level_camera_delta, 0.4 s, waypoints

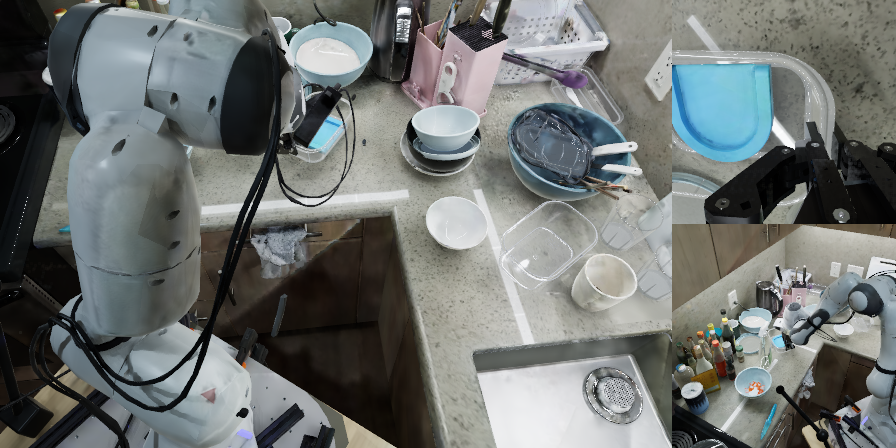R -96 831 749, 10 98 16, -50 19 -85, 12. Camera 880, 0 84 54, 100 0 0

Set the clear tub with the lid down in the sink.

R524332464499499500488
